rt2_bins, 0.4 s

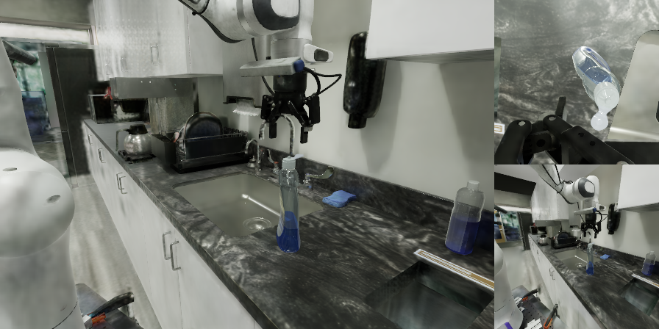R 490 -158 283, -1 -1 -100, 19 98 -1, 88. Camera -101 -449 411, 79 55 -27, 57 -82 0

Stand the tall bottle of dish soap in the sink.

0 133 128 124 128 128 128 1
